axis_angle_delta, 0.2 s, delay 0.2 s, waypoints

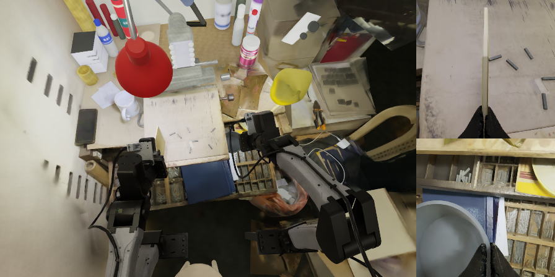R 368 -97 90, 47 28 -84, 24 -95 -18, 6. L 286 207 183, 80 -14 -58, -5 -98 17, 3. Camera 50 51 842, 40 -2 -92, -4 -100 0

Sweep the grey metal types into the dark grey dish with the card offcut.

right position: 0.0 0.0 0.0; rotation: -0.58 -0.49 0.66 0.2; gripper: 0.0
left position: 0.3 -1.6 -0.8; rotation: -0.69 0.08 0.72 9.1; gripper: 0.0
